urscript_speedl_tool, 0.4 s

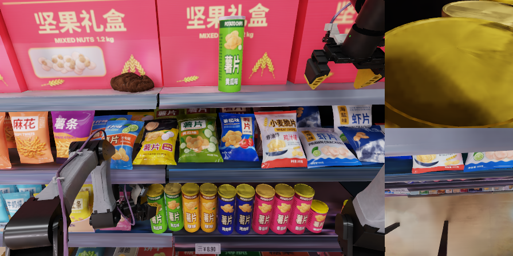R 340 109 498, 3 88 47, 100 0 -6, 93. L -173 611 663, 84 20 51, 52 -2 -85, 68. Camera 427, -1 40 92, 100 3 0

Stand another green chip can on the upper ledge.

speedl(in_tool([0.000, 0.000, 0.000, 0.00, 0.00, 0.00]), a=5) # right
rq_move(0) # right
speedl(in_tool([-0.016, 0.018, -0.151, 0.20, -0.06, -0.03]), a=5) # left
rq_move(87) # left
